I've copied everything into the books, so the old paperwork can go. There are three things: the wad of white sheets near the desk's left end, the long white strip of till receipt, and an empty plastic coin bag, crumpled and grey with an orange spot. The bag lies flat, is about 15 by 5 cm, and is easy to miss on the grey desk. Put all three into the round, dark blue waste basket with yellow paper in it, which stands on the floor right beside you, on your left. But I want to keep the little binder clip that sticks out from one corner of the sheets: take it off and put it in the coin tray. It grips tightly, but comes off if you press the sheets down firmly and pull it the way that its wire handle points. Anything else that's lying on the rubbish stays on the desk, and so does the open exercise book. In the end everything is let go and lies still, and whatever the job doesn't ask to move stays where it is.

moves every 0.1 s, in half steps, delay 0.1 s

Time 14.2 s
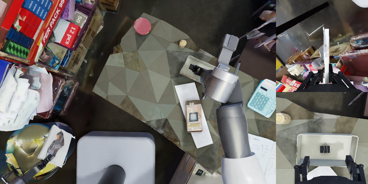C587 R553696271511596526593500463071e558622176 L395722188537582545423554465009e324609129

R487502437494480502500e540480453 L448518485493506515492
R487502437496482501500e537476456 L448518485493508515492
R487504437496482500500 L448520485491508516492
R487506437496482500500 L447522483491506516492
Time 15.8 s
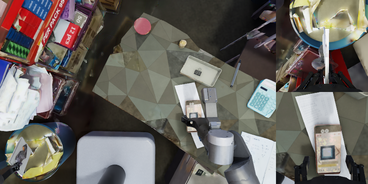C587 R546701230500598520600500502071e576609148 L342745172489598514404492475009e324610131

Re502490506 L485514499498504505492
Re502488506 L479518495494506507492
L476518494495506508492
L492510501
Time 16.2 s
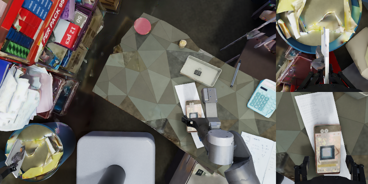C587 R546701230500598521600500502071e576608148 L334748170480598510404482479009e325614130

L497510499498502501492
L496510500497504503492
L496508501
L501508502498502501492
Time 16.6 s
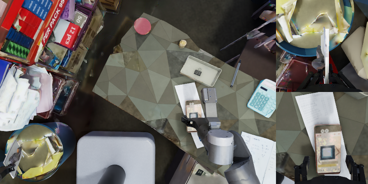C587 R546701230500598520600500502071e576608148 L331750169477597508404479480009e326616130

L500508500
L503508501498502501492
L501506502499504503492
L506504504
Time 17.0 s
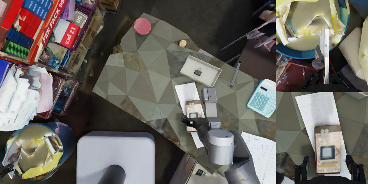C587 R546701230500598521600500502071e576608148 L328751168473596506405475482009e326617129

L510504505
L513502506
L515502505
L515502505
